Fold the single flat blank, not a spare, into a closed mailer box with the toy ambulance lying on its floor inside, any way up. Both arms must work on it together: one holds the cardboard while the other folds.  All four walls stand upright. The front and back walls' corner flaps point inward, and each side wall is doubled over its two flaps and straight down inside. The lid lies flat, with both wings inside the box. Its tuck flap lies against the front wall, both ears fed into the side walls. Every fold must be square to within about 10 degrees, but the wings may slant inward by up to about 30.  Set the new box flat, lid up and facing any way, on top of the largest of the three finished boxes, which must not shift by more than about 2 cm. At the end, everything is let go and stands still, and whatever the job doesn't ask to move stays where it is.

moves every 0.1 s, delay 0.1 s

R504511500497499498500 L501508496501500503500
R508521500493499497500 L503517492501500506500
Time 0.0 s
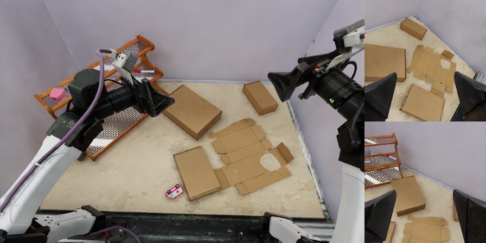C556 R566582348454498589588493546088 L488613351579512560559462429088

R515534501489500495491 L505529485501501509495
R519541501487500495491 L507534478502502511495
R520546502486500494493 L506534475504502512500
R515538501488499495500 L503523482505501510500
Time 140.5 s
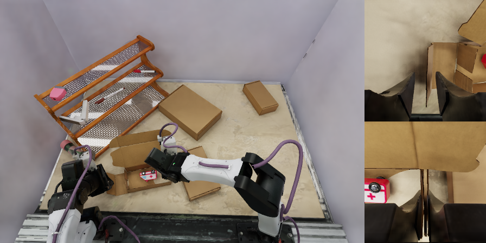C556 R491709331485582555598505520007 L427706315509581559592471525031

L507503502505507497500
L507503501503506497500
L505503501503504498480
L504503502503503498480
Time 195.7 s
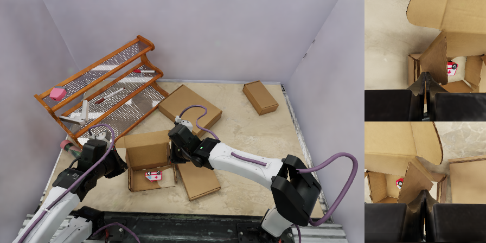C556 R492692338455576547589543515000 L447690328523576561589458519000

R530499500 L485499493500506495500
R532497497500500501500 L488499490501509490500
R524495483 L499501488501513484500
R518498468500500502500 L508505485500517478500
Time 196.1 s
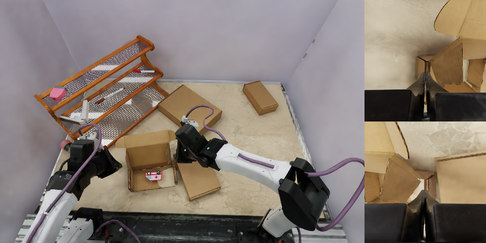C556 R498692338457576549590542514000 L441689328522575562587456522000

R515501456500500500500 L513510483499519475500
R513502450500502500500 L516512481499520473500
R511501465500503500500 L518509483499517479500
R511507468504508496500 L518506483501517478500
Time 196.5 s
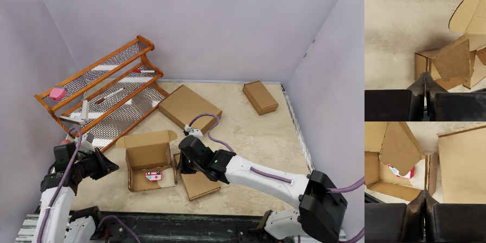C556 R500690328455575549589543517000 L438690327539570561579441517000

R508513469508511492500 L517504484502516477500
R502519463512512488500 L513505485502514474500
R499521461514512486500 L511507485500513473500
R504519479513514487500 L514504485501512477500
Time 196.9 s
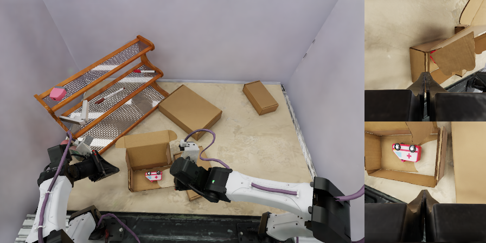C556 R497690313458572555591538519000 L438693325558562553567427513000

R500522487512513488500 L517502490503509480500
R493518491512511491500 L519499496505506483500
R494511495509509495500 L517499497504504486500
R491517498506506496500 L521503499503503489500
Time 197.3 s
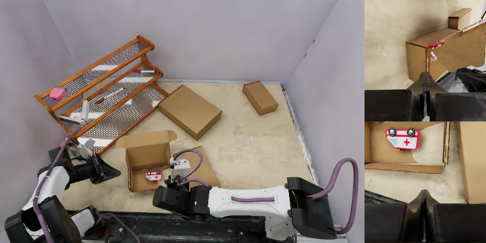C556 R492696305469570564595526517000 L440697323569555547557418512000

R493518505503505498500 L524502501503502491500
R492516509503504499500 L524501500503501492500
R492516512502503499500 L518498499503501493500
R493512515502503500500 L512497499503500494500
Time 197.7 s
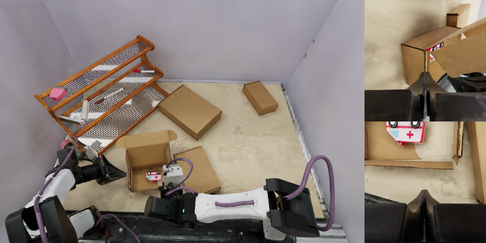C556 R489701303473570566596522516000 L444699323572553545554417510000

R495507515502503500500 L510497497502501494500
R498505515502502500500 L510501495501502494500
R502503513 L509503494501502495500
R503502511 L508506494502502495500
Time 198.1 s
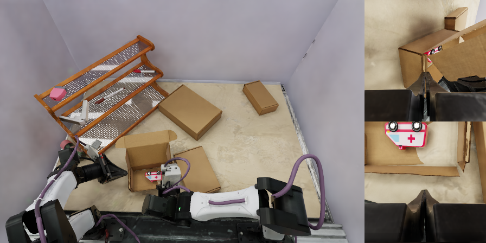C556 R487704305473569567596523515000 L445699324572551547554416509000

R504503509 L508509493501502495500
R505504507 L508510493500502494500
R506504506501501497500 L508507494500502494500
R506504505501501497500 L508506494501502495500
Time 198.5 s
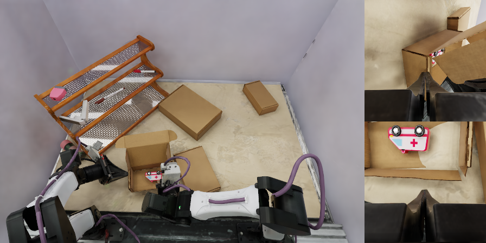C556 R486703306472569567596524515000 L445702324572551547554416509000

R507504505501501497500 L508506493501502495500
R506504505501501497500 L508506492500502495500
R506504504 L508504491499502494500
R505504503 L508502491499502494500
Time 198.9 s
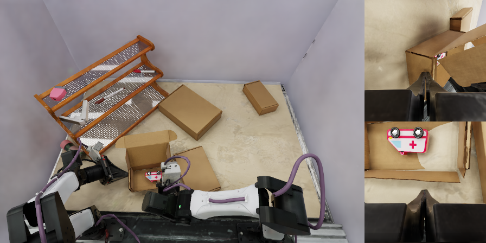C556 R487703307473569567596524515000 L445703324572551547554416509000

R504503501 L508501491500502494500
R504503501 L508500492500502494500
R504502500 L508500492500502494500
R503502500 L508500492500502494500
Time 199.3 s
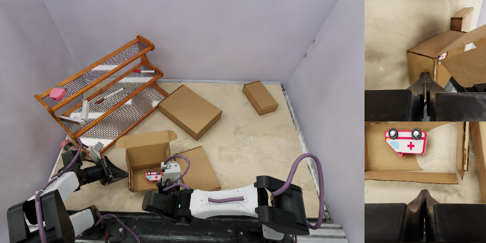C556 R487704308474569568596523515000 L445704324572551547553416510000

R503502500 L508499492500502495500
R503502500 L506498495501502496500
R503502499 L504497498
R503502499 L501497500
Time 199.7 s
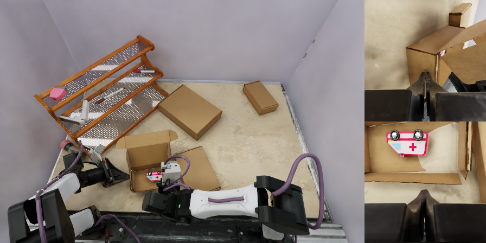C556 R487704308474568568596522515000 L447704322574549546550414510000

R502502499
R501501499
hold
hold
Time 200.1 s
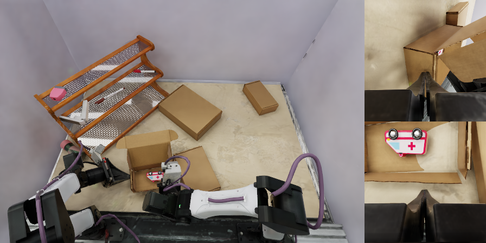C556 R488704308475569568597521515000 L448704322576547546549413509000

hold
L500497499499499500500
L501493498497499500500
L503487499
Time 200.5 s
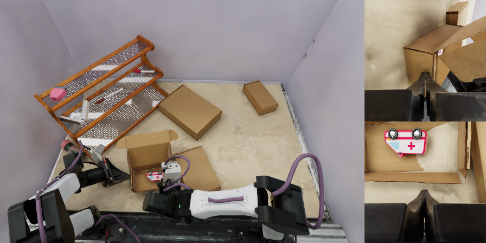C556 R488704308475569568597521515000 L448704322576547546549413508000

L505482501498498500500
L507485504
L508489506499498501500
L505495506498498501500
